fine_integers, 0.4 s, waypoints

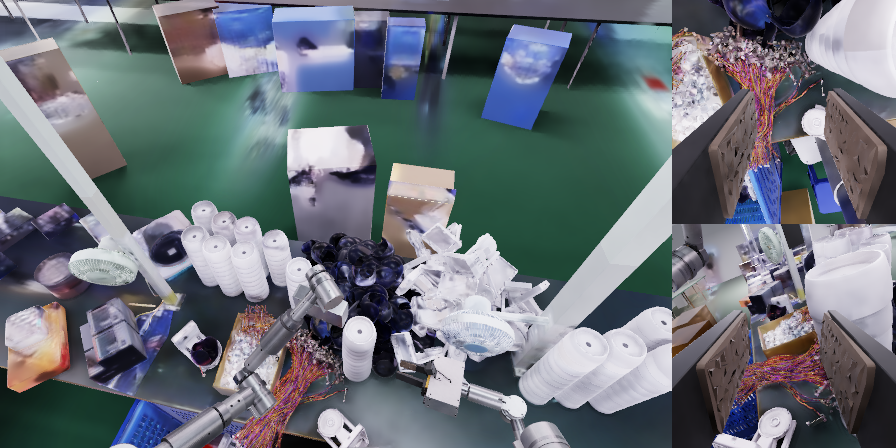R 290 -191 379, 39 91 -14, 85 -41 -32, 36. L 428 36 409, 5 -2 -100, -42 -91 -1, 34. Camera -66 -12 1433, 66 0 -75, -2 -100 -2
29018,-19140,37930,-17072,-7659,-11912,3561,42846,3569,40898,30619,-6792,864,3354

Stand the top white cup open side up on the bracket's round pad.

29577,-16340,39915,-14784,-8593,-11889,3536,44447,-3982,40818,30454,-7748,-114,3120
